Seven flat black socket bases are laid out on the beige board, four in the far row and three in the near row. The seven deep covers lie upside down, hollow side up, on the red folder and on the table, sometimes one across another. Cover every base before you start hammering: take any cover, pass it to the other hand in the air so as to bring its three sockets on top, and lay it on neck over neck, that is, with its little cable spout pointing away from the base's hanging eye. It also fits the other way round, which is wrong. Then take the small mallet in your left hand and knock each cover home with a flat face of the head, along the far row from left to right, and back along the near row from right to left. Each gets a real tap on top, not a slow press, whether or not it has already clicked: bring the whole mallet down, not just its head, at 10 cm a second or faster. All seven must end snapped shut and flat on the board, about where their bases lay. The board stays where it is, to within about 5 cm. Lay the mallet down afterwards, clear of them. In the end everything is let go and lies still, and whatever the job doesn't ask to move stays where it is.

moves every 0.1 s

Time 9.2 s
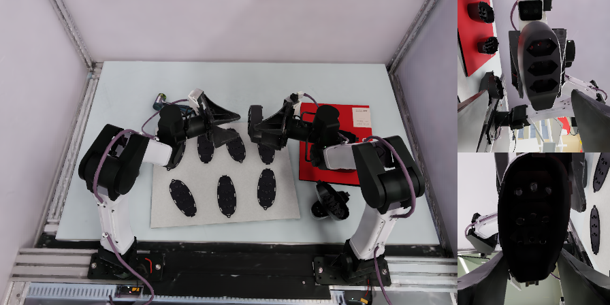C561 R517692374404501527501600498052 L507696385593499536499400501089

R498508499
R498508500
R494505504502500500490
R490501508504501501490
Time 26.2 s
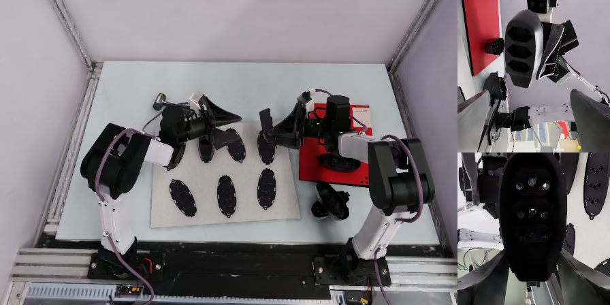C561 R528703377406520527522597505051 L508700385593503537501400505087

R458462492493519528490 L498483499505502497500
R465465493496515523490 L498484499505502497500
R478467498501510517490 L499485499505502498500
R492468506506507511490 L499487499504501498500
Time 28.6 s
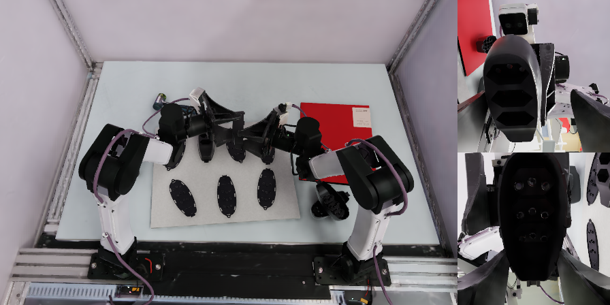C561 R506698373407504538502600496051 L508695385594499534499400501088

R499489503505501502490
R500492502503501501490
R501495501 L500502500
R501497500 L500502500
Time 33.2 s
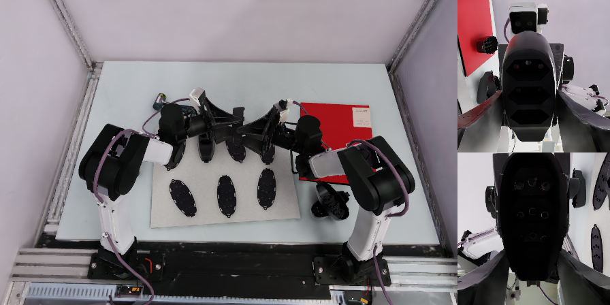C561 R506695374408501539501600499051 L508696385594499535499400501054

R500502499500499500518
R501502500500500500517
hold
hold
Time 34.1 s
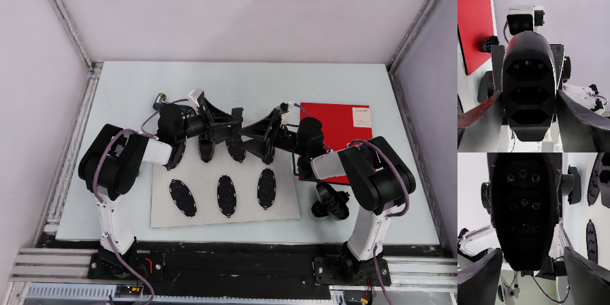C561 R509698372407504537503600498068 L506697385593501535499400503054

R542513485505487489500 L471513494496497513490
R546506487512482485500 L467523481492494525490
R547503486517477483500 L464527472490492534490
R542501486518476482500 L462523463491491542490
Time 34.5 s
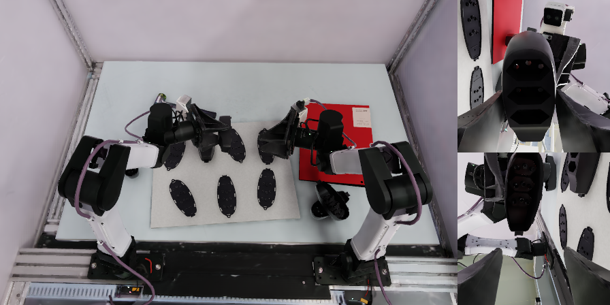C561 R524702372405514528517598510068 L497702381588523541519403512054

R538500485517476482500 L461521458491490548490
R533508479512478483500 L455527454488488552490
R532516475508478483500 L449532451485487555490
R537515475510477480500 L446531451484486555490
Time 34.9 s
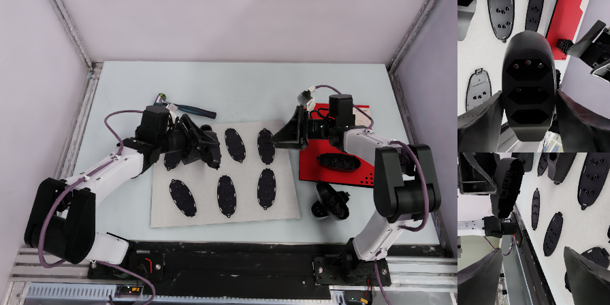C561 R533703372405527517531590530068 L485706369564561547556421525054

R543512476513475478500 L442527452485485555490
R551512476517470474500 L442523453486483554490
R560511476521466470500 L442517455487482553490
R569511478525463465500 L448516460489483550490
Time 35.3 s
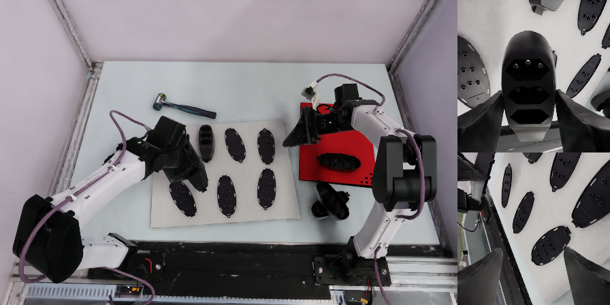C561 R543706373410544507541576551068 L472713354522588541582460541054

R576511479527460462500 L452516465490484547490
R579507479529459459500 L460523472492487538490
R578502480529460459500 L467530476493490531490
R572508481526463461500 L479527488498494518490
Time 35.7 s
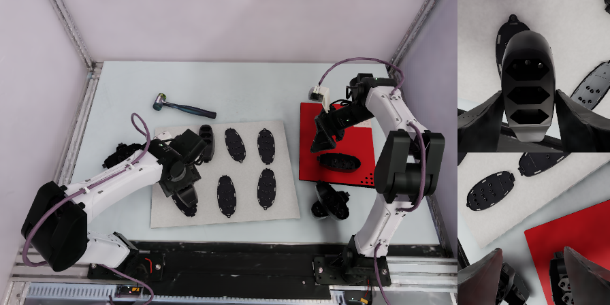C561 R565710374432573501541537583068 L464720346488593535586493550054

R567511485524466464500 L490524497502497509490
R560509489523471468500 L492515499502499505490
R554511490520475471500 L495507501502500503490
R541512492515482478500 L495502501501500503490
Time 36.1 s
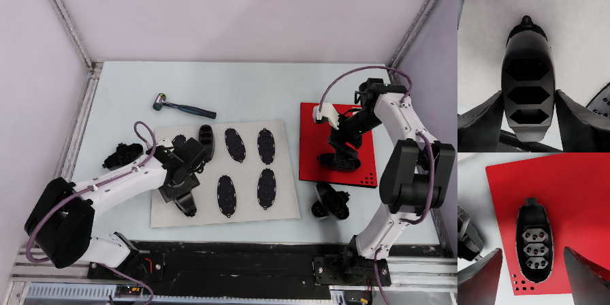C561 R581714371457590504523506597068 L462725345484593534586496551054

R530512494511487484500 L495501500501500504490
R517510493505493492500 L494500499501500504490
R508507491500497497500 L494500499500500504490
R503501491 L494500499500500504490
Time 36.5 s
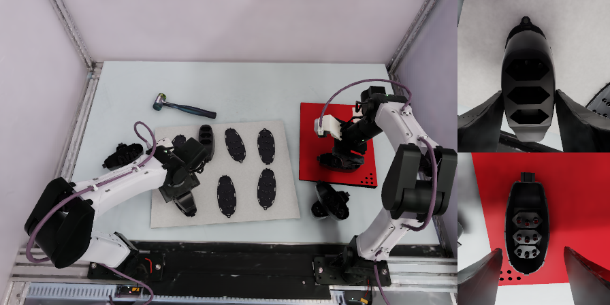C561 R586719371466594507514498599068 L462725345484592535586496552054

R501498491 L494500499500500504490
R501497491497501500500 L495501499500500504490
R501497490496501500500 L495501498500500503490
R501497489496501501500 L496501497
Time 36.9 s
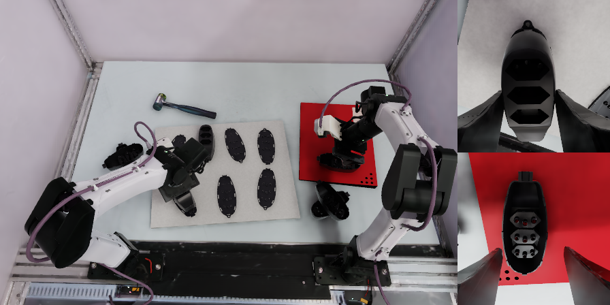C561 R586719371466594508514497599068 L461725345482592536586497551054

R500497489496501501500 L497501497
R500497489496501501500 L498501497
R499497490497501501500 L499501498
R499497492
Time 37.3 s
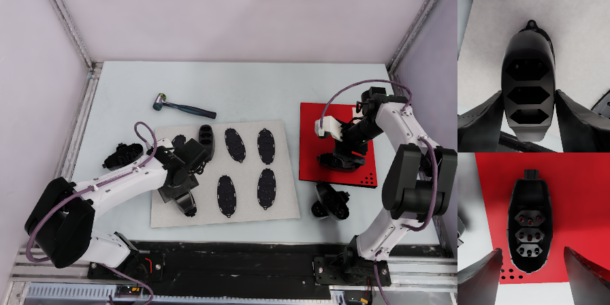C561 R586719370466594506514499599068 L461725345481592535586498551054

R499497495
R499498497
hold
hold
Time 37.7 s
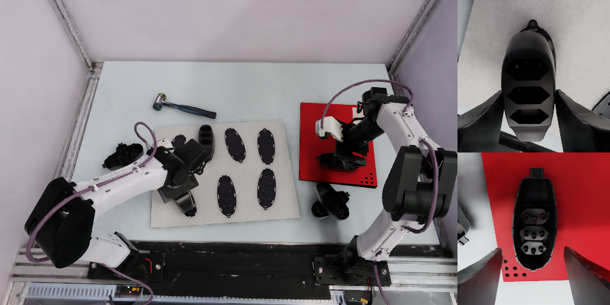C561 R586718369466594505514500599068 L461725345481592535586498551054

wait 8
R503504502499501499500 L503495501
R508509502498502497500 L505491502
R512513502498503496500 L505491502
R517517502498504494500 L507492504
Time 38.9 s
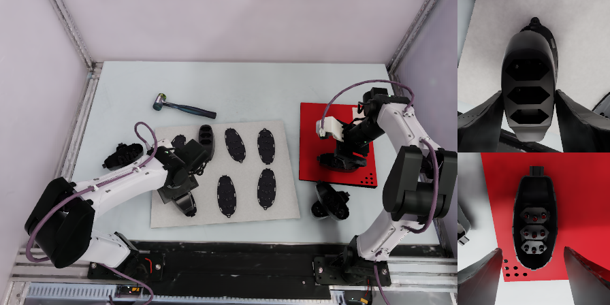C561 R587718368466594505516500599068 L461725344480592534586499552054

R517522503499503494500 L507500505
R516526504500502494500 L506508504
R512528504500501495500 L505508504
R510528505500500496500 L504506504
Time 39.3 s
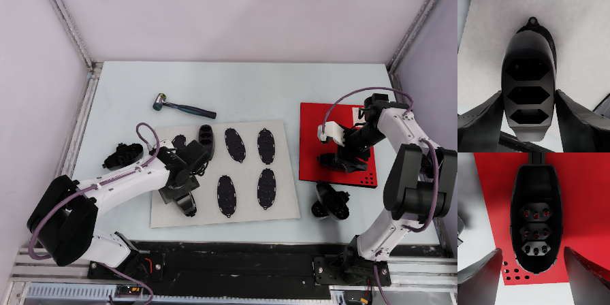C561 R590724367468595506518500598068 L461726344480592534586500552054

R508523504500500496500 L504503503
R507518503499500497500 L504501504
R507513502499500497500 L503501503
R507510503499500497500 L503501503
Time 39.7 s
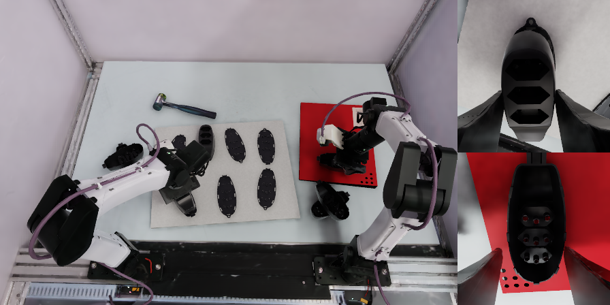C561 R590727368469595506519500598068 L462727344480592535586499552054

R506509502499500497500 L502501502
R505509501498499497500 L502501501
R505509501498499497500
R505508501498499497500
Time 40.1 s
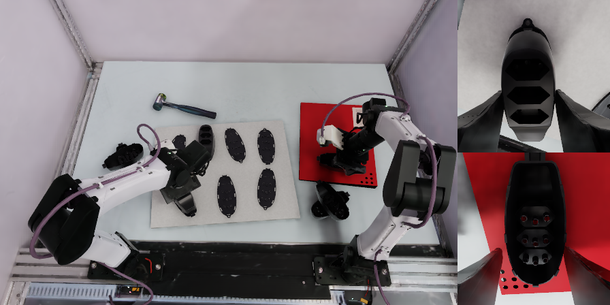C561 R591728368469595505519501598068 L462727345481592535586498552054

R504504501
R502500502
R501499502
R500499501
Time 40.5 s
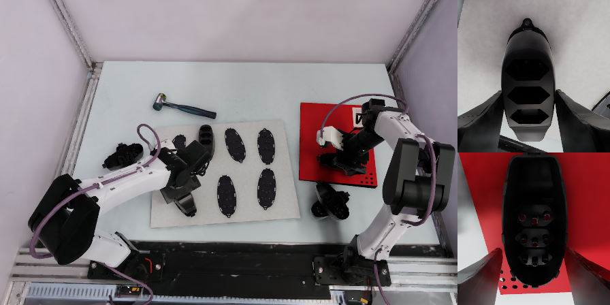C561 R592729368471596504519501598068 L462727345481592535586498552054

R499498501
R499498501
R499499501
R499498501
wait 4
L500501501
L500502501
L500505502
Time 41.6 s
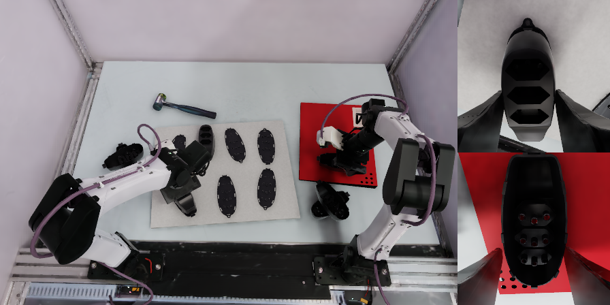C561 R592729368471596504518501598068 L462727345481592535586498552054

L500507502500501500490
L500509502
L501510502
L501511503501501499490
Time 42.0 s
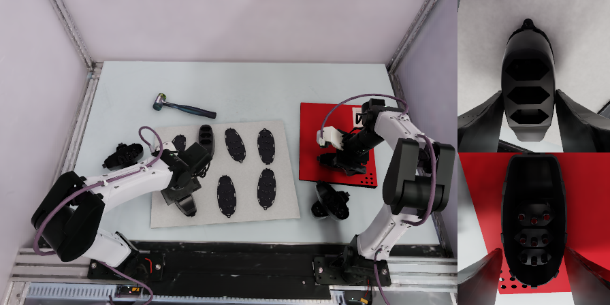C561 R592729368471596504518501598068 L462730345480592534586499552054

L502513504
L501513502
L500513500500501500490
L500510500
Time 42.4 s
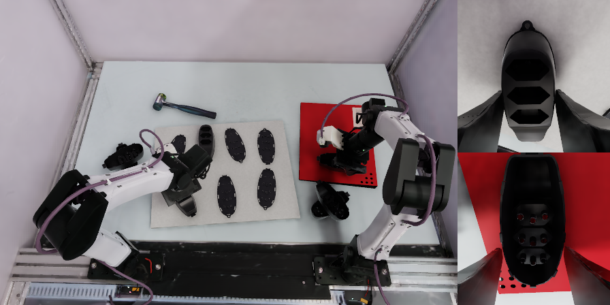C561 R592729368471596504518501598068 L462732345480592535586499552054

L500510500
L500510500
L500509500
L500509500
L500509500
L500510500
L500510500
L500510500
L500510500
L500510500
L500509500
L500509500
R500500500501500500460 L499490499500500500535
R500500500500500500460 L498470498500500500535
R500500500501500500460 L500472501501500499533
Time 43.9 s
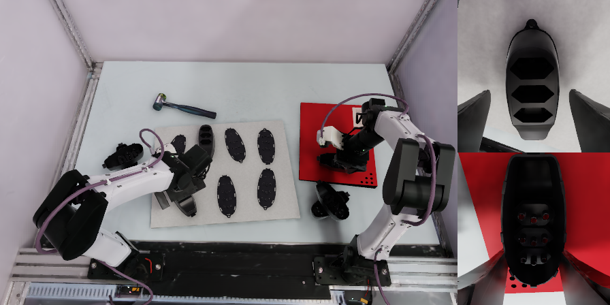C561 R592729368471596504518501598054 L461730344479592534586500551086

R500500500500500500460 L504474505503500497500
R499483498500500501460 L502476502502501498500
R498466495500501501460 L498475496499501500500
R491450492497503504490 L502461500499502496500
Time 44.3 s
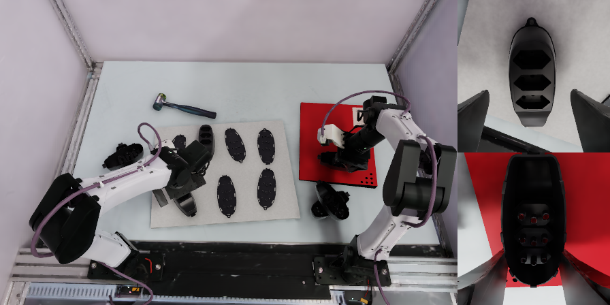C561 R592724368471596505518500598054 L462726344479592534586501551088

R484441488494505507490 L508449505500504491500
R472454487486510513490 L521454515504507481500
R463470486479514518490 L530465522508511474500
R451483489474520524490 L539472529510515465500
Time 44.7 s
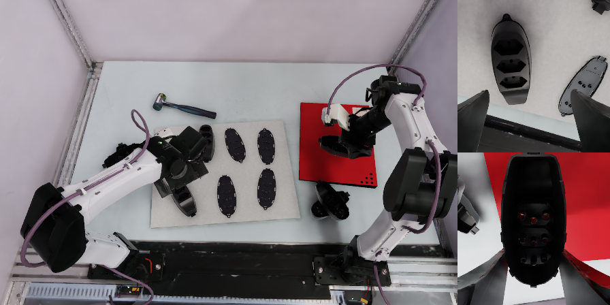C561 R586707369462593505525505597054 L467715348495593537587485548088

R444491492470525530490 L549469537514518457500
R438491496468529534490 L555468543516520451500
R434487500468531536490 L559465547518521447500
R431487505468532538490 L560456549521522444500
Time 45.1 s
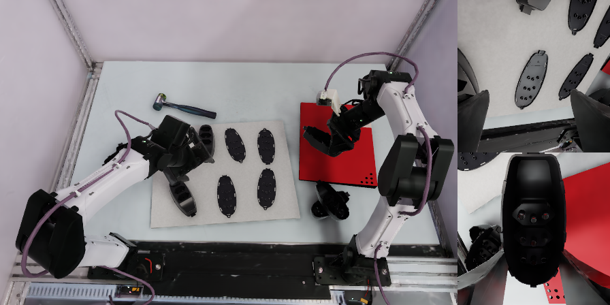C561 R571705370437578497541536584054 L479712359536583543576447538088

R430489508469532539490 L560447549523521441500
R431483512471532540490 L557442547525522441500
R432476515474531541490 L553438544526522442500
R437475515476528538490 L548433541528522445500
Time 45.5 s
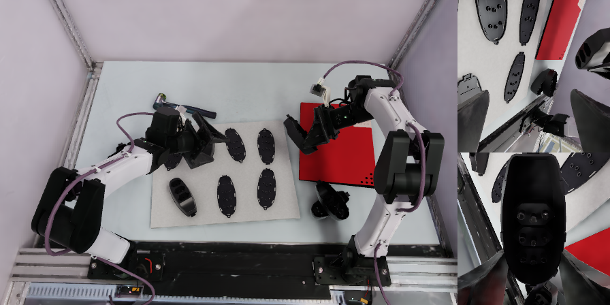C561 R552702371415553502544570556054 L494707373574550545545413522088

R443470516479525536490 L542430539529520447500
R451468516484521532490 L537440528525518455500
R458470516486518529490 L533451520521517461500
R462474516488518527490 L521464515517513471500
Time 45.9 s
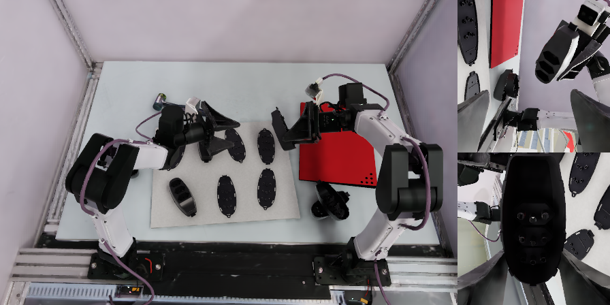C561 R538698372406532514535588533054 L506704383590517540513402513088

R463475515488519526490 L510471511514508480500
R460478513486520528490 L502468505514506487500
R457480512483522530490 L500466502514504491500
R455480510483523531490 L500470501513504494500
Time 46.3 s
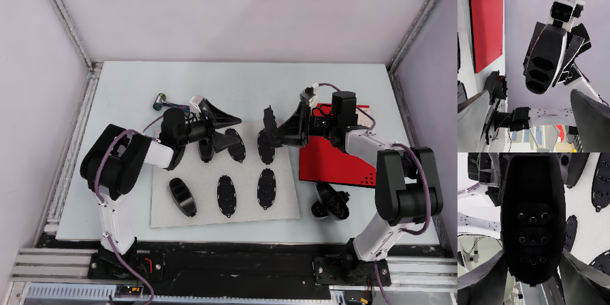C561 R530697373404520522524596518054 L508702384592506538502400510088

R454480508482525531490 L500475501511504495500
R459485505484522528490 L500478501510504496500
R466490503486518523490 L500479501510503496500
R479490504491514518490 L499482501509502497500
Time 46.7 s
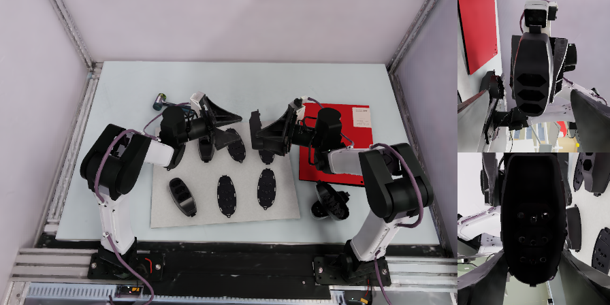C561 R518697371405509531509600499054 L508698384593501536499400504088

R492488508498510512490 L498489501506501498500
R500488510502508507490 L497494501
R503494509503507504490 L498497502
R503498507502506503490 L499499502
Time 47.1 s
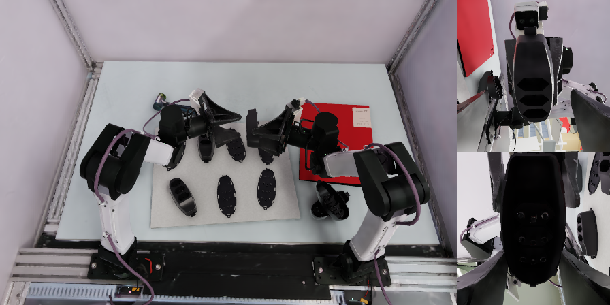C561 R516694371406504533503600497054 L508696384594498535498400500088

R503499506503505502490
R499496509504505503490
R495493512505506503490
R488494512505506503490
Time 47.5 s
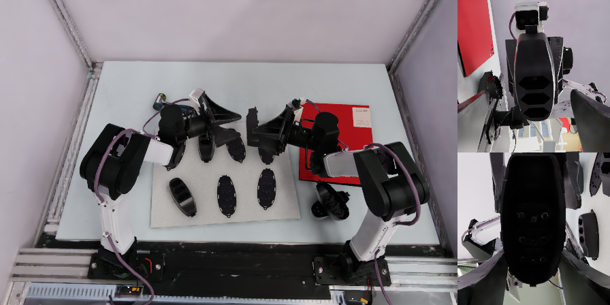C561 R516693372406503535502600497054 L508696384594498535498400500088

R481496513505506503490
R475499511505505503490
R474502510504505502490
R481504508503505502490
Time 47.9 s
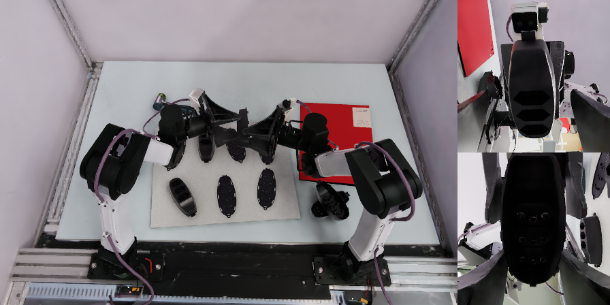C561 R508695371406503534502600497054 L508696384594498535498400500088

R486504507503505502490
R493502508503505502490
R497500509503505502490
R499498509504505503490
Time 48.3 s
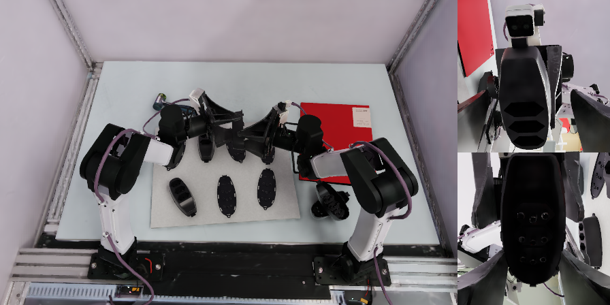C561 R506696371406504534503600496054 L508696384594498535498400500088

R499497509504505503490
R499497509504505503490
R499498509504504503490
R499498507504503502490
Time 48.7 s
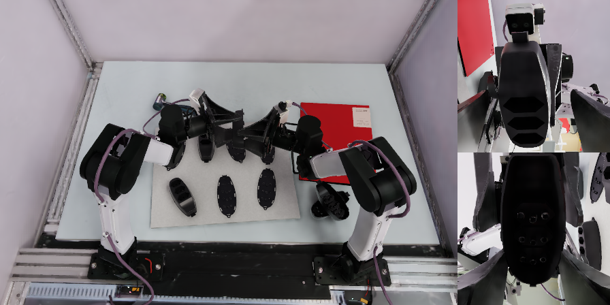C561 R506697372407503536502600497054 L508696384594498535498400501088

R499496505503502502490
R499493503503501502490
R499493501503501502490
R499495500
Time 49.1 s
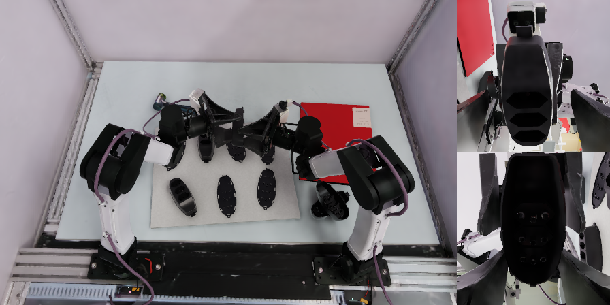C561 R506696373408501538501600499054 L508696384594498535498400501088

R500498500
hold
hold
hold
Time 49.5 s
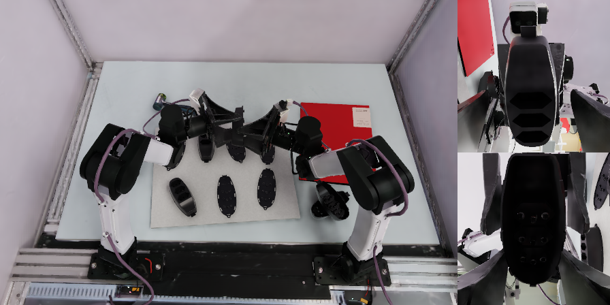C561 R506695373408500538500600500054 L508696384594498535498400501088

L500499500500500500460
L500499500500500500460
L500499500500500500460
L500500499500500500460
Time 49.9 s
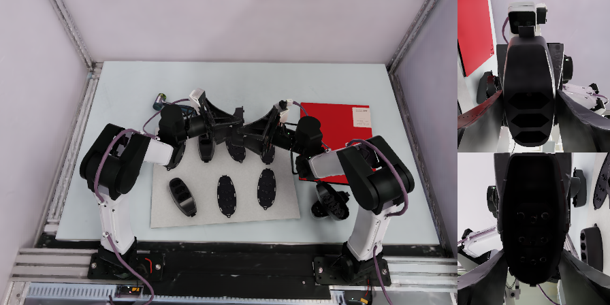C561 R506695373408500538500600500054 L508696384594498535498400501054

L500500499500500500460
L500500499500500500460
hold
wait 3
R500501500500500499516
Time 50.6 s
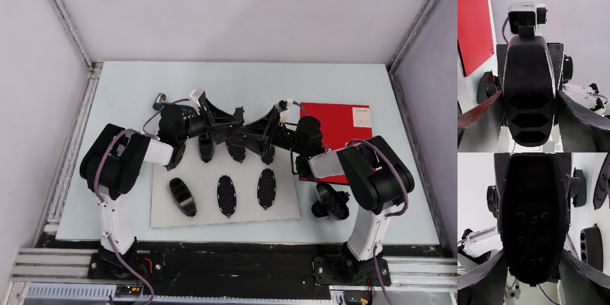C561 R506695373408500538500600500054 L508696384594498535498400501054

R500501500500500499516
R500500500500500500515
hold
hold
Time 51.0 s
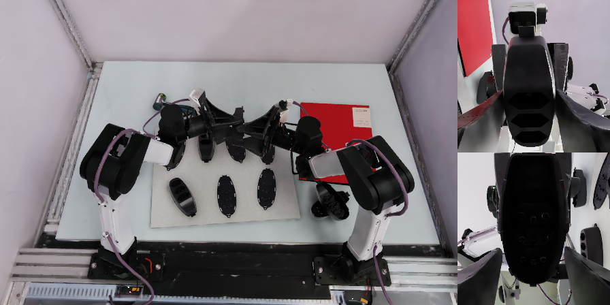C561 R506695373408500538500600500069 L508696384594498535498400501054

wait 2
R511504495500498497500 L490500498499500501490
R523507490500497495500 L481501497499499502490
R538517481499494488500 L477512498496498508490
R549525473498492481500 L477523500494498514490
R552524466501489474500 L487529501493497525490
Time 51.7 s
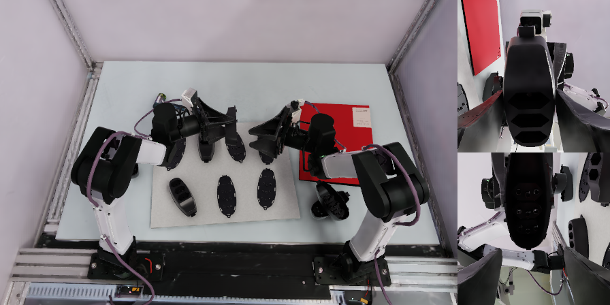C561 R517697372408509537510599500069 L502698385592506539505400503054

R551521461504487469500 L496533500491497534490
R551525454504485464500 L496533501490495543490
R551528452504485461500 L493531502490494549490
R557532446505483455500 L491542498487494554490
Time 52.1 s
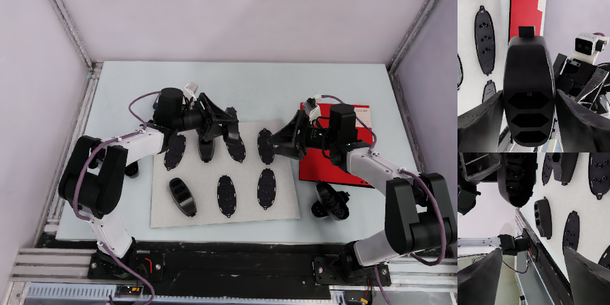C561 R530698365411533533538592511069 L502701389582538544539408508054

R566533438505481450500 L486554495483493558490
R575531436507480444500 L483554494482492559490
R582527435509479440500 L481550495483491559490
R583529432507478440500 L480547494483490559490
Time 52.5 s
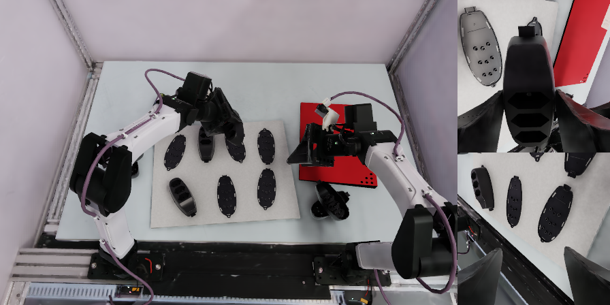C561 R548701353432567530573563527069 L502706391550574544576438518054

R580533430504479441500 L479542493484489558490
R572533440503482447500 L482537496486489554490
R566530450504485451500 L484534498488490550490
R551530465504489463500 L488537500491491539490
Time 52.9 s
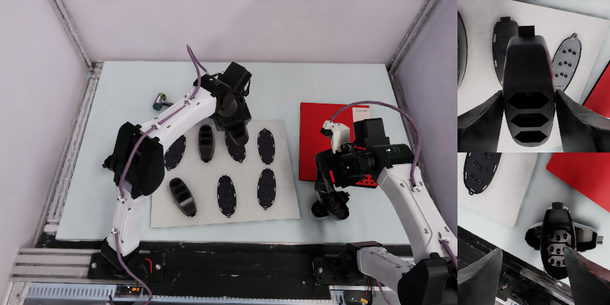C561 R567706339466588532588518543069 L504711394511590542594476525054

R537529479505492473500 L491540500493493529490
R524527485500496484500 L491545497494495519490
R514524486496498491500 L494545498496496511490
R507517491495498495500 L495535497497497507490
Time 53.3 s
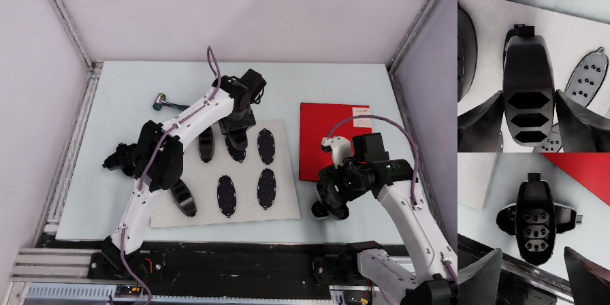C561 R574710335479592534588503547069 L504719394496592539596493528054

R504513494496499497500 L495527495497498506490
R503511495496499498500 L496520496497498505490
R502511495496499498500 L497518496497498504490
R502511494496499499500 L497518496497498504490
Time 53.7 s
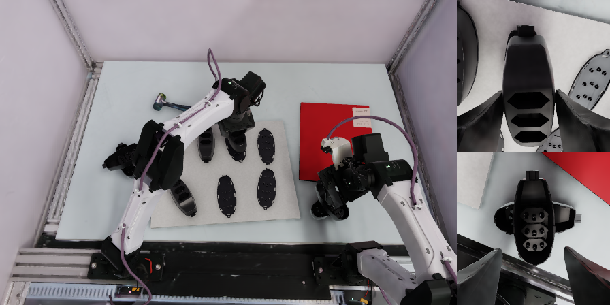C561 R574711334480592533588502547069 L503721394495592539596493528054

R502511494496499499500 L497518496497498504490
R501510495496499499500 L497518496497498504490
R500506497 L497518496497498504490
R500503499 L497517496497498504490
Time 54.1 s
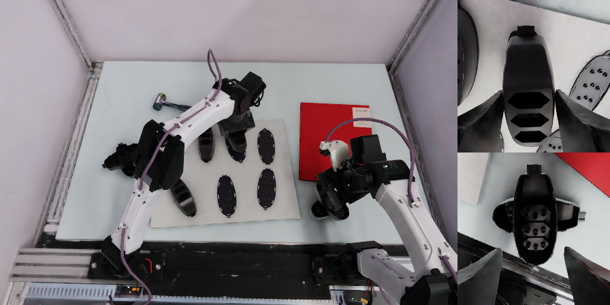C561 R575713333481593530588503547069 L503722394494592539596494529054

L497516496497499504490
L498510496498499503490
L498503497
L498498498
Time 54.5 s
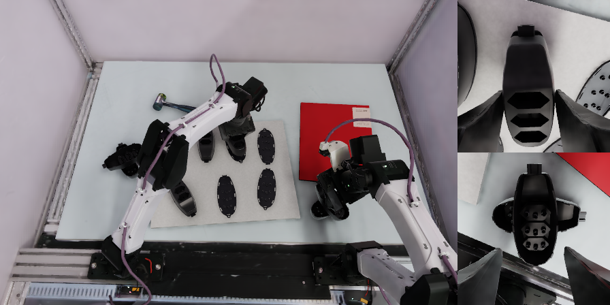C561 R575714333481594530588503547069 L503726393491593537595498530054

L498497499
L498497499
L499496499
L500496500
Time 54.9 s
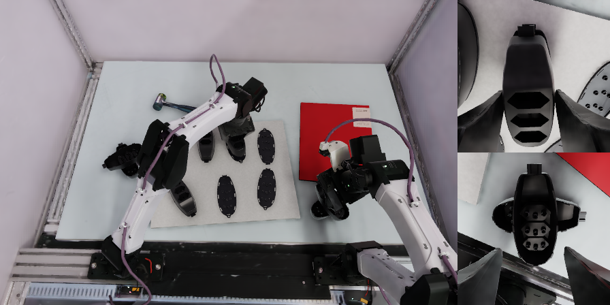C561 R575714333481594530588503547069 L502726393490593536595499530054

L500496500
L500496501
L501496501
L501496501
R503502499502500499500 L502499502501502500490
R506504498503500499500 L502502502501504500490
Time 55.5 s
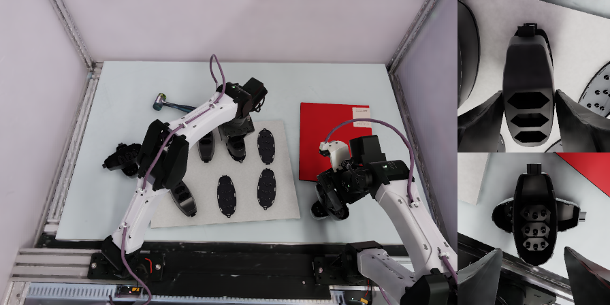C561 R575714333481593530588503548069 L502726392490593536595499530054

R508509496504500498500 L503506502501504500490
R508512496505500498500 L503509502501504500490
R506517498505500498500 L504511502501503500490
R504519500504499498500 L504511503502503499490
